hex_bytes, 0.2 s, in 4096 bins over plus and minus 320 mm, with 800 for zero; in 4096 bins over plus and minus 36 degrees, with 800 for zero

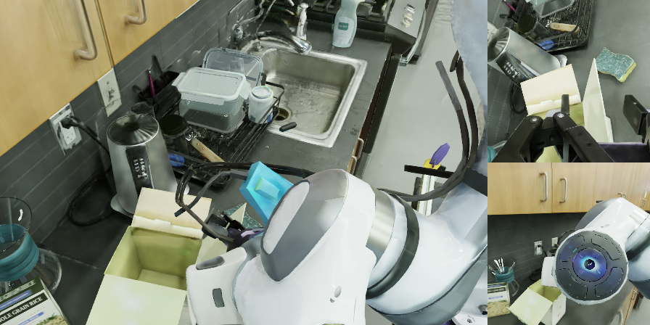R -8 505 379, -19 58 79, 80 56 -21, 59. Camera 801, 0 69 72, 100 0 0

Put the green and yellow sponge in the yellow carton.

8A27F68166C26C39501E5
